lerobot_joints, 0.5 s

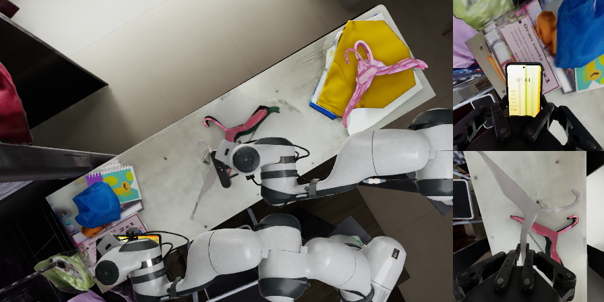R joints 39 39 9 -84 -8 121 -19, 497 274 115, 1 -1 -100, 93 -36 1, 17. L joints 19 53 35 -78 -32 120 11, 525 753 60, 1 -1 -100, 76 -65 1, 81. Camera 514 331 1472, 3 -3 -100, -68 -74 0
{"right_j1.pos": 39.0, "right_j2.pos": 38.9, "right_j3.pos": 9.3, "right_j4.pos": -83.8, "right_j5.pos": -7.8, "right_j6.pos": 121.2, "right_j7.pos": -18.6, "right_grip.pos": 19, "left_j1.pos": 19.4, "left_j2.pos": 52.7, "left_j3.pos": 35.0, "left_j4.pos": -77.8, "left_j5.pos": -32.3, "left_j6.pos": 119.9, "left_j7.pos": 10.5, "left_grip.pos": 90}

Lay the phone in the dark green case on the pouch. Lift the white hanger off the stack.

{"right_j1.pos": 38.7, "right_j2.pos": 37.3, "right_j3.pos": 9.1, "right_j4.pos": -85.4, "right_j5.pos": -6.2, "right_j6.pos": 121.6, "right_j7.pos": -18.9, "right_grip.pos": 0, "left_j1.pos": 21.5, "left_j2.pos": 58.6, "left_j3.pos": 33.9, "left_j4.pos": -71.8, "left_j5.pos": -33.3, "left_j6.pos": 120.0, "left_j7.pos": 8.3, "left_grip.pos": 45}
